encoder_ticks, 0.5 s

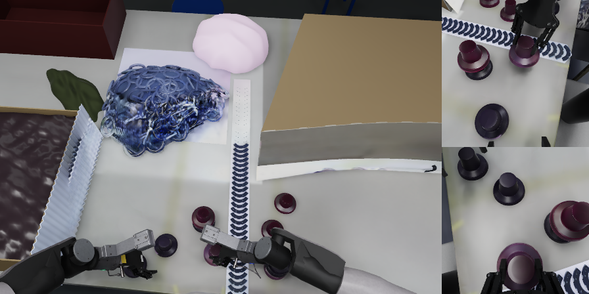R joints 43 43 -72 -119 48 55 6, 313 30 89, 17 55 -82, 96 -29 0, 40. L joints 12 104 30 -125 -50 8 -25, 272 227 103, 19 -53 -83, -94 -34 0, 70. Camera 50 19 1222, 49 1 -87, 6 -100 2
2533,2541,1229,698,2598,2676,2113,40,2180,3233,2386,627,1479,2134,1766,70

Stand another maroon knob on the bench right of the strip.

2548,2664,1275,682,2624,2641,2167,20,2124,2967,2285,536,1605,2458,1695,70
